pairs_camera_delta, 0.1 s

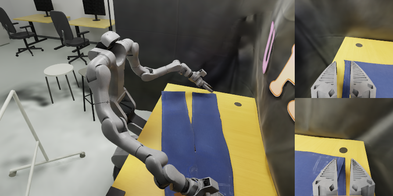R 348 483 781, 81 52 25, -11 56 -82, 57. L 574 -78 1600, 82 52 25, -11 56 -82, 57. Base. Camera 894, 0 -83 -56

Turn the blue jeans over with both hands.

R: position x=+0 y=+2 z=+0 grip=-20 | L: position x=+0 y=+2 z=+2 rotation rx=-0.2 ry=-0.1 rz=+0.2 grip=-20 | base forward=+0 left=+0 turn_left=+0.0
